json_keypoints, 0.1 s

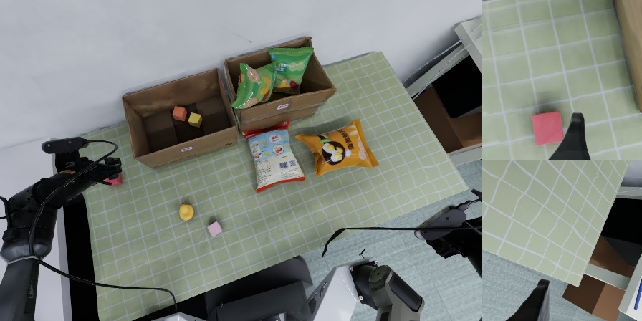R 139 -455 254, 49 -50 -71, 45 -56 70, 100. L 476 315 171, 51 -8 -86, -12 -99 2, 62. Camera 236 3 763, 25 -7 -97, -26 -97 0
{"right": {"points": [80.5, -395.3, 340.0, 112.3, -421.9, 212.5, 165.6, -489.0, 295.9]}, "left": {"points": [414.6, 324.7, 273.4, 470.5, 274.2, 171.4, 480.7, 355.5, 169.7]}}

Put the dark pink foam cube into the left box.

{"right": {"points": [80.3, -395.1, 340.0, 112.0, -421.7, 212.4, 165.6, -489.1, 296.4]}, "left": {"points": [407.1, 339.8, 254.0, 463.3, 293.5, 150.2, 468.7, 375.4, 149.0]}}
